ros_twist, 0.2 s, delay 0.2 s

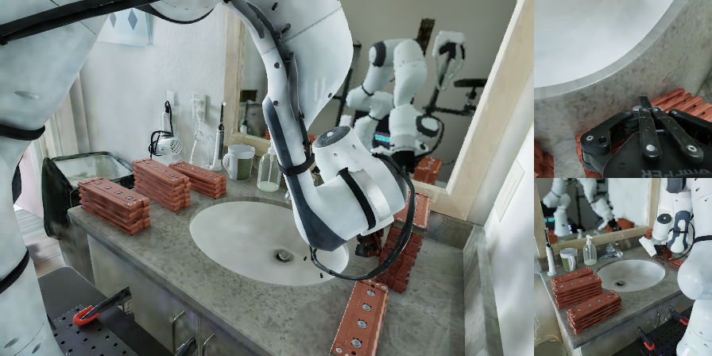R 582 -346 15, 46 -34 -82, 87 0 49, 0. Camera -44 -374 401, 81 45 -38, 52 -85 11

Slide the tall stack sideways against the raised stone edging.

twist: {linear: {x: -0.001, y: -0.024, z: -0.004}, angular: {x: 0.01, y: 0.00, z: -0.03}}
gripper: {position: 0.000}
